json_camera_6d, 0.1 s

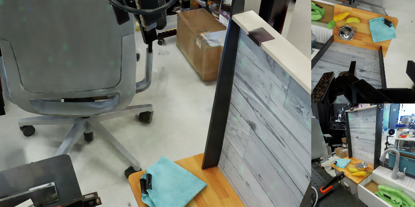R -31 -117 677, 20 73 66, -54 -48 69, 77. Camera 886, 0 -76 -65
{"arm": {"position": [-0.031, -0.117, 0.677], "rotation": [-0.817, 0.492, -0.301, -0.542, -0.478, 0.691], "gripper": 0.077}}

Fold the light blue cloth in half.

{"arm": {"position": [-0.022, -0.090, 0.704], "rotation": [-0.797, 0.507, -0.327, -0.570, -0.455, 0.684], "gripper": 0.077}}
